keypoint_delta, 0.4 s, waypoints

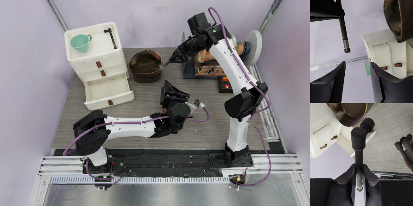R 59 620 577, -46 80 39, 55 60 -58, 11. L 24 650 448, 2 9 100, -25 97 -8, 37. Camera 909, -3 87 49, 100 4 0

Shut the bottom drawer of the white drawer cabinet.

R498506502512510494501496508 L494508501503508498505499500
